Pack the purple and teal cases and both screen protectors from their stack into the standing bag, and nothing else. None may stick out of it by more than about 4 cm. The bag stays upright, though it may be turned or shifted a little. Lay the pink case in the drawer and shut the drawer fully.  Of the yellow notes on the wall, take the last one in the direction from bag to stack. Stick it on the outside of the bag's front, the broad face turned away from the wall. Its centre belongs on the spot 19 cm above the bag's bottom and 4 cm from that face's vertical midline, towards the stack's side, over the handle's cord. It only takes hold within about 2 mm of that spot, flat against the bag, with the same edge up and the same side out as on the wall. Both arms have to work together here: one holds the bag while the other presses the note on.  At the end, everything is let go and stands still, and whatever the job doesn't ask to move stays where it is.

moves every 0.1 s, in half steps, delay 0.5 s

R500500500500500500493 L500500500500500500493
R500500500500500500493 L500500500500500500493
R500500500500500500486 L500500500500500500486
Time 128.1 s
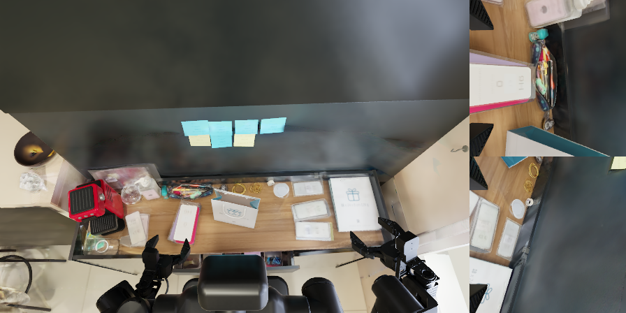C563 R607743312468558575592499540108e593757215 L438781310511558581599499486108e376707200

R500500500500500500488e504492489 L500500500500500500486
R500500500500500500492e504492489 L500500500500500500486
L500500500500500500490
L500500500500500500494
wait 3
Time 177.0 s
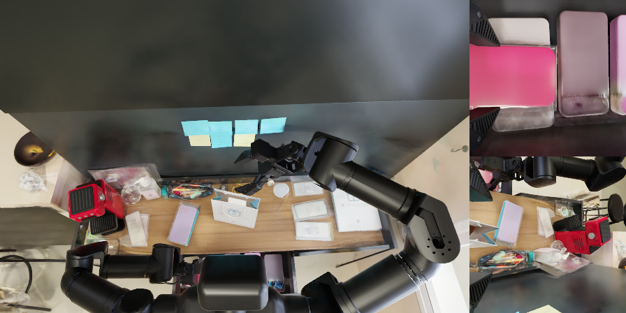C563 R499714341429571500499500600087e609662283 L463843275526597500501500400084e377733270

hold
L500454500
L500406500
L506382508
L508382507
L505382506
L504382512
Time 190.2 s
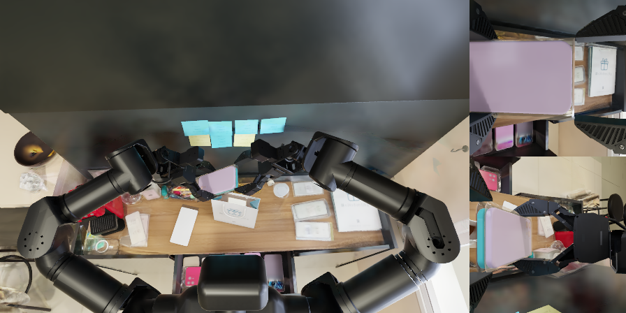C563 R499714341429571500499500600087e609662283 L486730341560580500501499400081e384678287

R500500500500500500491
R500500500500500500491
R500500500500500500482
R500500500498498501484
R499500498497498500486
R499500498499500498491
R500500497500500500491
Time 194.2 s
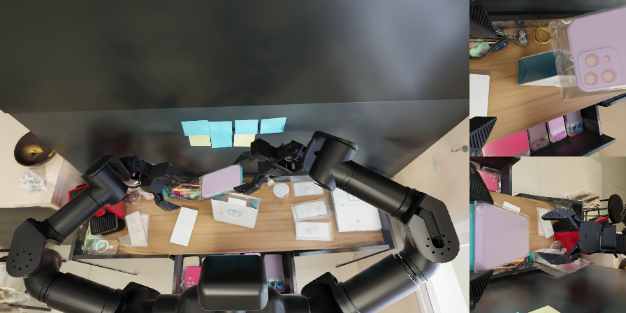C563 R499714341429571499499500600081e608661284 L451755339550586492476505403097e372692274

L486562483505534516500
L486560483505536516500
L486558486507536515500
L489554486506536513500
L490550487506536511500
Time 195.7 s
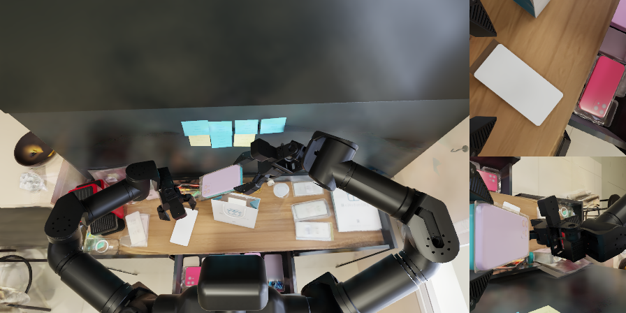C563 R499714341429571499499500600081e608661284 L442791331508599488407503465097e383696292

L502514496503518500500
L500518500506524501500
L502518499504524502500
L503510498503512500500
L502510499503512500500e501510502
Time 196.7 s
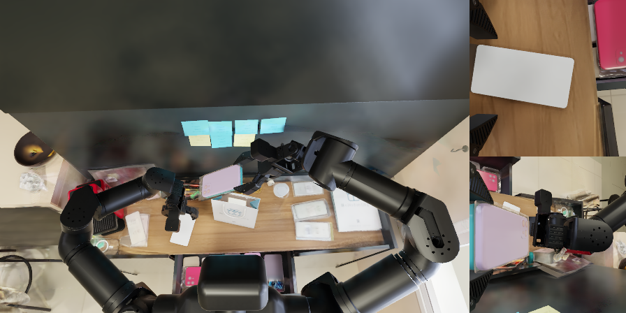C563 R499714341429571499499500600081e608661284 L442801332500600498401500512092e388698297

hold
hold
hold
hold
hold
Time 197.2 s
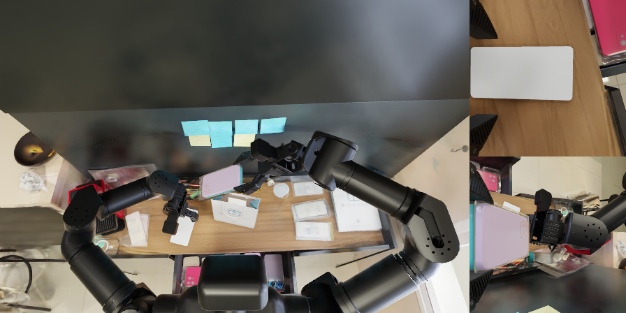C563 R499714341429571499499500600081e608661284 L442803331500600500403500524092e389699298

R497496502503496500490e498500501
R487488506508488501490e491494507
R473474508516478500490e478486514
R463470508522466496490e465478520
R458470502528456491490e454474526
R461478492533446487490e447472526
R470490485534440478490e443472527
R486508483534436468490e435472528
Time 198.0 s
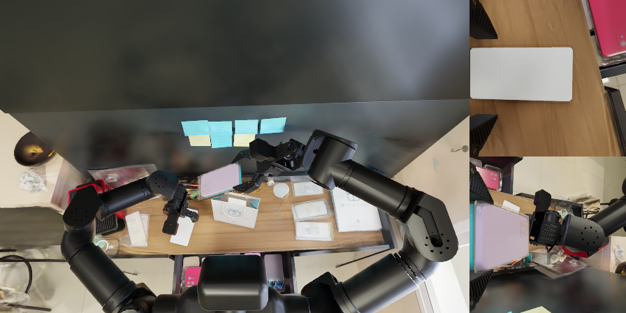C563 R496711342430571498490493599081e605660285 L442803331500600500403500523092e389699298

R500518484533434461490e431474526
R519528492532438457490e432478523
R534530501530444454490e436482519
R541526511527450453490e442486517
R539518518521460458490e450492514
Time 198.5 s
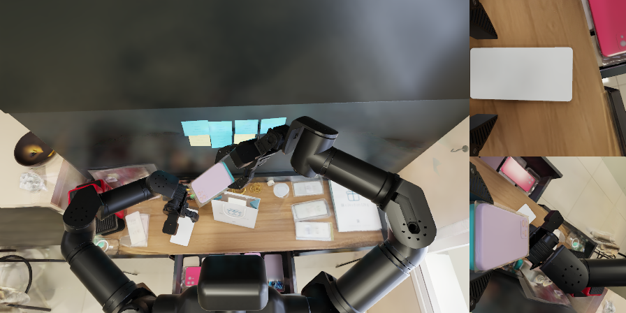C563 R489707339447584488440473575081e593653291 L442803331500600500403500523092e389699298

R531510517515470468490e462494510
R519506511511482481490e478496504
R507502505505494493490e493498501
hold
hold
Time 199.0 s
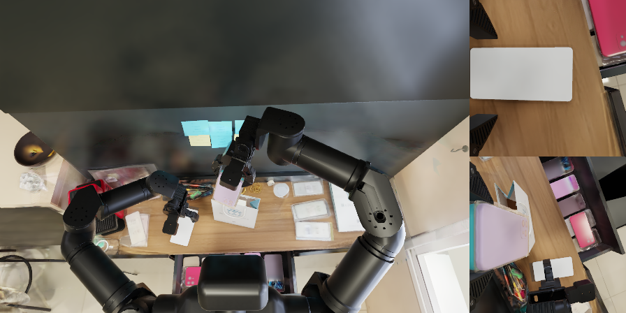C563 R499714340492600496405493530081e579649296 L442803331500600500403500523092e389699298

hold
hold
R502548499499502498490e503516513
R501650492498502497490e514554537
R499724470e523586555
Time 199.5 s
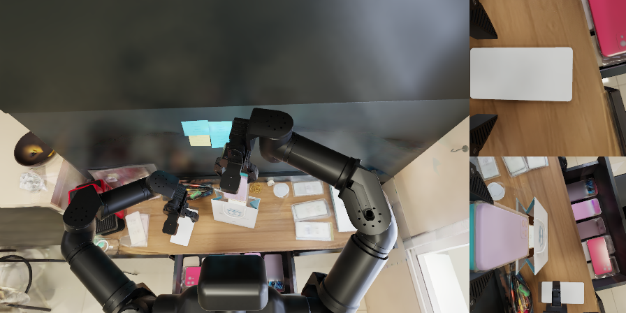C563 R501715341500600500403500523081e575650298 L442803331500600500403500523092e389699298

R498690456494496499490e520578545
R500588467e512538519
R501520489
hold
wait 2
R499512498500502500490 L500510497
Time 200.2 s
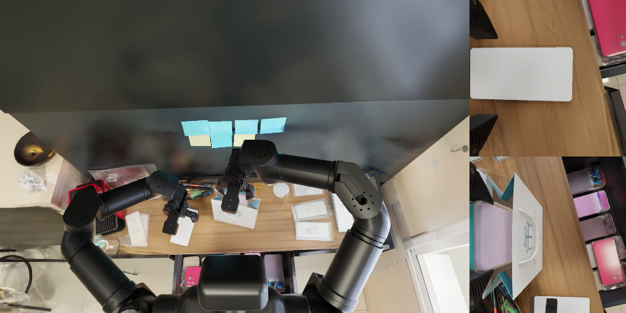C563 R500749338501600500403501523081e578661305 L442803331500600500403500523092e389699298

R498522497 L502520493
R499528496500502500490 L503524490
R501528494 L501524489
R502528496 L501526492
R502528499 L501526492
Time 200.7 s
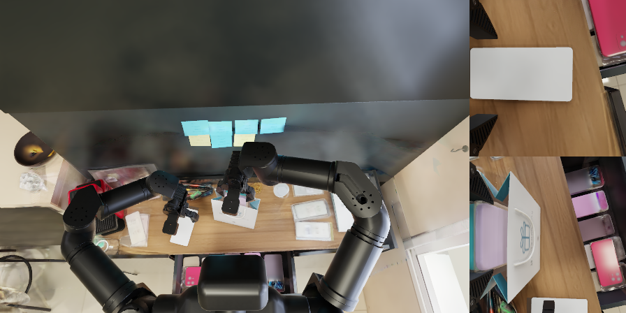C563 R500751337500600500403500523081e578662306 L442804331500600500403500523092e389700298

R502530499 L501526494
R502530499 L499526498
R503528498 L500522500
R502528496 L499518498
R500528497 L497510500
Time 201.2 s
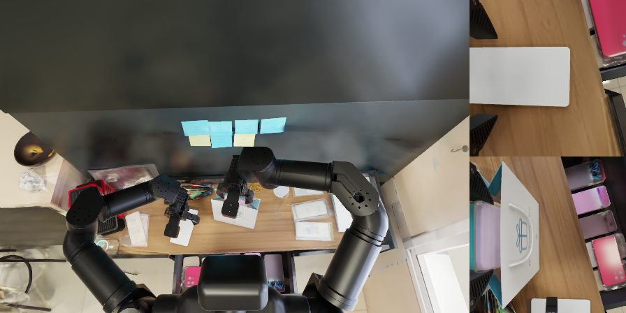C563 R500757337500600501403499524081e578664307 L443810329500600500403500523092e389702298

R500530497 L497504500
R502530499 L498502501498502501491
R502528499 L500502500498502501491
R502528499 L500502500500500500482
R502528499 L499500498500500500482
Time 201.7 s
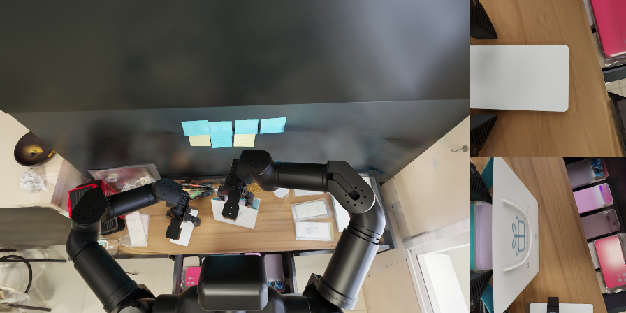C563 R500763337500600501403499524081e577666308 L443815329500600500403500523092e390704299

R502528499 L499500498500500500486
R502528499 L500500500500500500489
R502518499499500498514 L500490500500500500491
R503508500499500498514 L500480500500500500491
R501502502500500500511 L500472503
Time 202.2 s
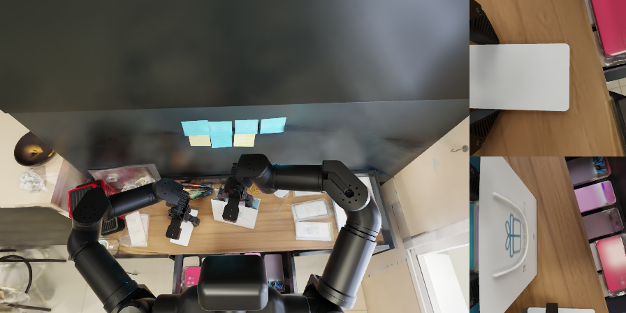C563 R500769337500600501403499524081e576669310 L443815329500600500403500524081e391705299

R500502500500500500506 L500470503
R500492500 L501470504
R502482499 L501472504
R500474500 L501472504
R498472501 L501470504
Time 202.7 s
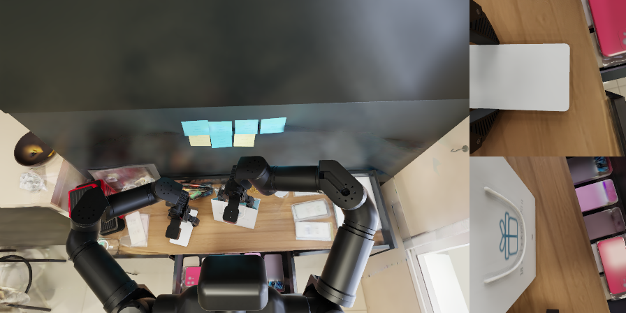C563 R500773337500600500403500524090e575670311 L443813329500600499403500524080e390704299

R497472500 L501480504
R500472500 L501492504
R500472500
R500472500
R497472500
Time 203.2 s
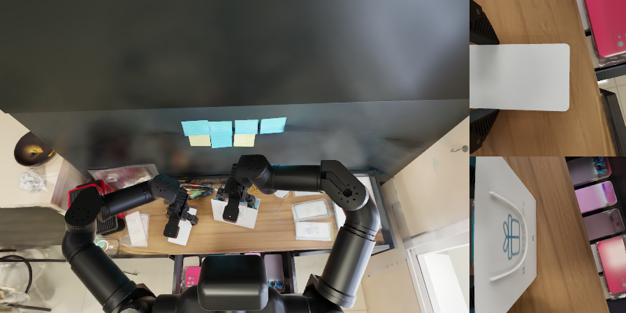C563 R500770337500600500403500524093e576669310 L442807329500600499403500524080e389701298

R497474500
R498484501
R500484503
R500482500
R498480501
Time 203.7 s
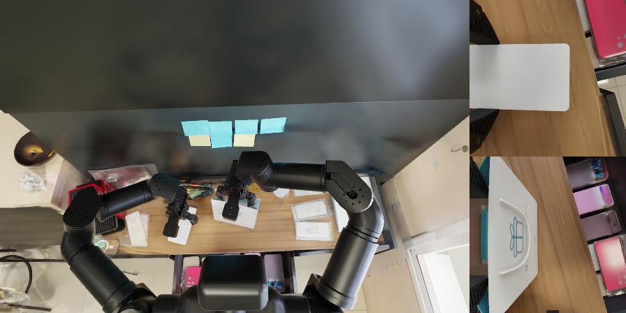C563 R500764337500600500403500524093e577667308 L443805329500600500403500524080e389700297

R498482501
R500484503
R500484503
R498486501
R498486501
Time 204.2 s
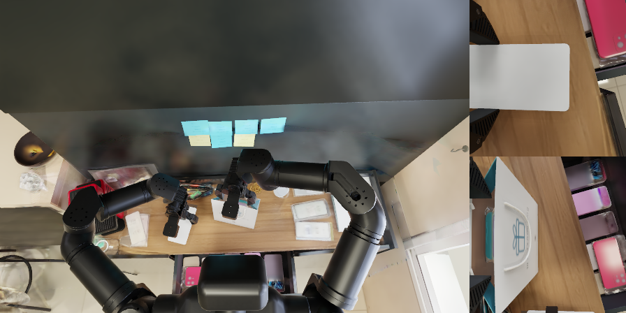C563 R500759337500600500403500524093e577665307 L443805329500600500403500524080e389700297

R500488500
R501488502
R500490500
R498490501
R498490501
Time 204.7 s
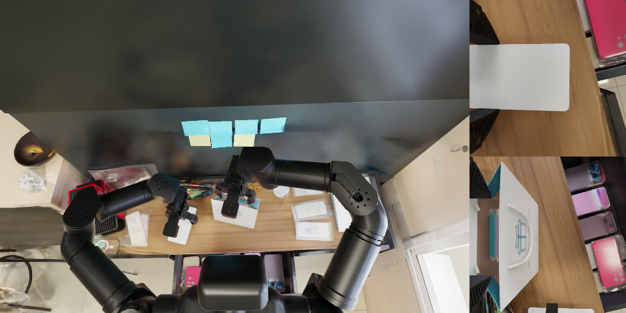C563 R500756337500600500403500524093e578664307 L443805329500600500403500524080e389700297

R498492501
R500492500
R500492500
R498492501
R498494501
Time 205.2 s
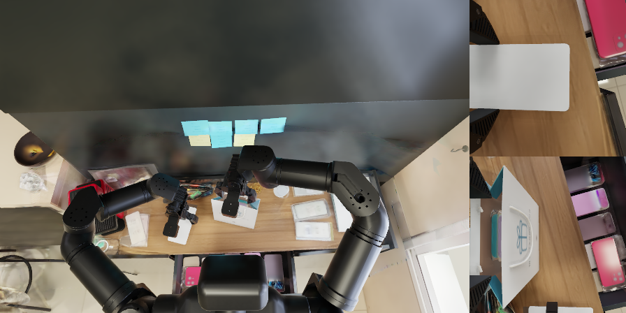C563 R500754337500600500403500524093e578663306 L443805329500600500403500524080e389700297

R498494501
R500492500
R500492500
R500492500
R500492500
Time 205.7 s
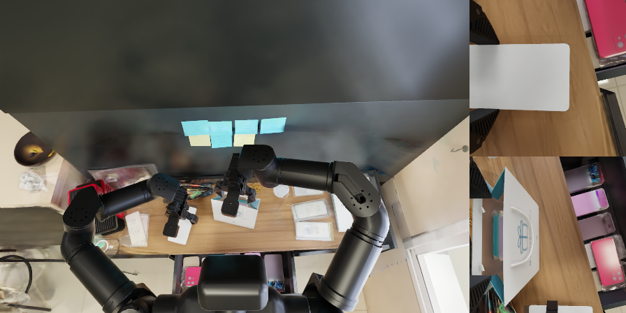C563 R500753337500600500403500524093e578662306 L443805329500600500403500524080e389700297

R498492501
R498494501
R498496501
hold
hold
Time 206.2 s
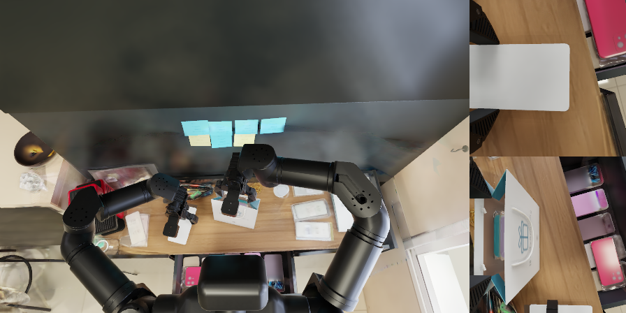C563 R500752337500600500403500524093e578662305 L443805329500600500403500524080e389700297

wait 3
R499498498498504501500e503500498
R493490498496510508500e509498495
R486478498492520516500e520496490
R480466498487532523500e529494485
R478458502485540527500e535492480
R479448506483546531500e541492475
R482440509483550534500e548492470
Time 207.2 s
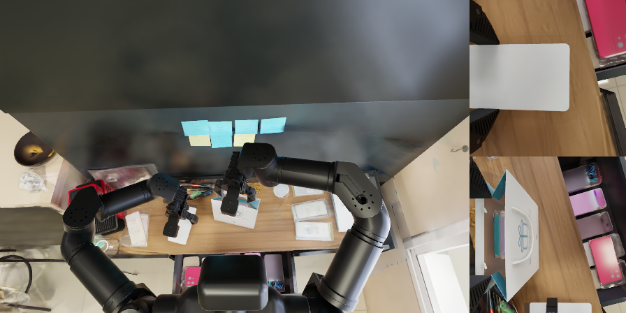C563 R499750337498600499404498527093e580661305 L443805329500600500403500524080e389700297

R488436514480554533500e550494466
R498434517478556533500e551496465
R506436521476556531500e550498463
R514442517477554529500e549502462
R520448512476550524500e547504463
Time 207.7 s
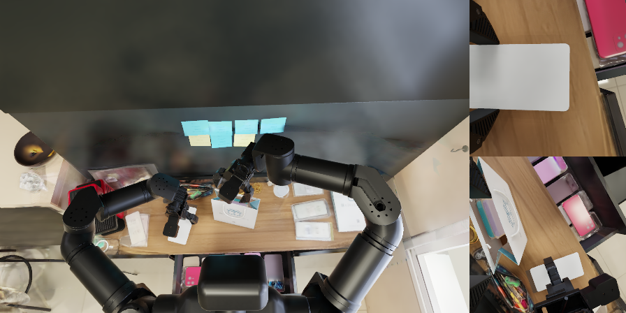C563 R493739337473596491420483557093e587660300 L443805329500600500403500524080e389700297

R525456506475544520500e541506465
R524464501478540517500e538506468
R523472497478534514500e532508470
R521478491481524512500e526506475
R517486492488518507500e519506482
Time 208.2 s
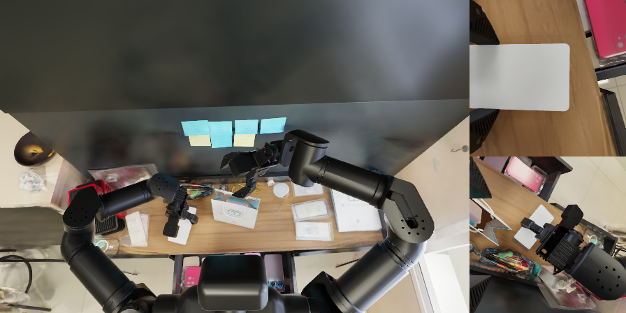C563 R493721342440580494469483594093e600660291 L443805329500600500403500524080e389700297

R512496493492510503500e511504489
R505500496e505502496
R502504499
R500504497
R502504499
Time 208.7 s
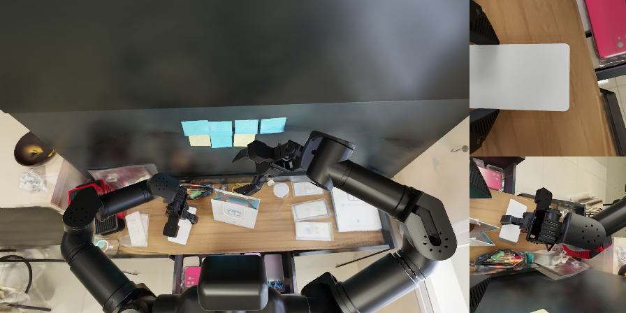C563 R498714341430571499498499600093e608661284 L443805329500600500403500524080e388700297

R502504499
R502504499
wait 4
L506480501495486497490
L508462501489470493490
L504454512491462492490
L503454510491462492490
L506456511490464490490
L507456509490464490490
L505456509491462492490
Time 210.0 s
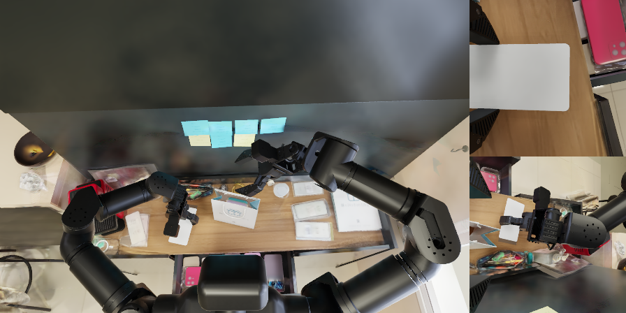C563 R499714341429570499499500600093e609662283 L444802328502600496402503517080e388699297

L506454508489464493490
L508454507488464491490
L508454507490464490490
L505456506490464490490
L507454505490464490490
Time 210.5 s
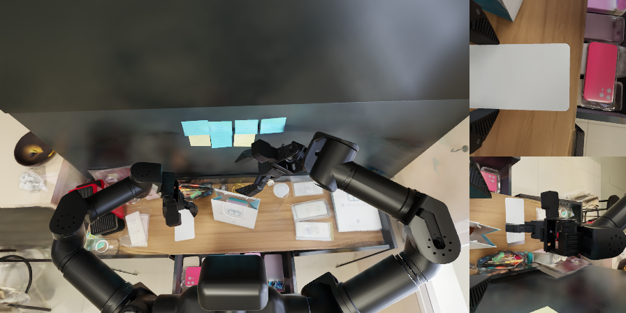C563 R499714341429570499499500600093e609662283 L446790329514598488402511482080e383697292

L507454505488464491490
L509454505488464491490
L509454505491464492490
L508454504491466492490
L508454504488466491490
